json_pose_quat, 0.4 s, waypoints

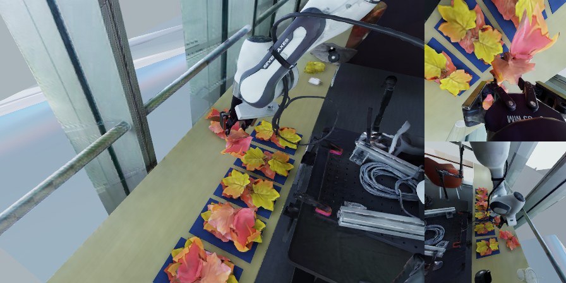R 616 -1 89, 13 5 -99, 64 76 12, 58. Camera 345 637 682, 37 -64 -68, -87 -50 0
{"arm": {"position": [0.616, -0.001, 0.089], "rotation": [0.053, 0.344, 0.936, 0.046], "gripper": 0.058}}

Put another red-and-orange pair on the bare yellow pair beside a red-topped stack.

{"arm": {"position": [0.589, 0.064, 0.088], "rotation": [0.066, 0.079, 0.994, 0.024], "gripper": 0.040}}
